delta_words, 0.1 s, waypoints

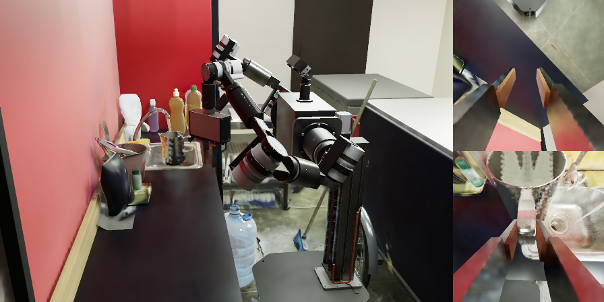R -163 633 1903, -66 75 -10, -14 1 99, 19. L -53 523 1332, 1 100 0, 74 -1 -67, 28. Camera 774, 0 34 94, 100 0 0

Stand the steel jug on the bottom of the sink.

R left 23 down 27 away 90 cw 14 close 19 L down 1 away 1 tipaway 0 open 1
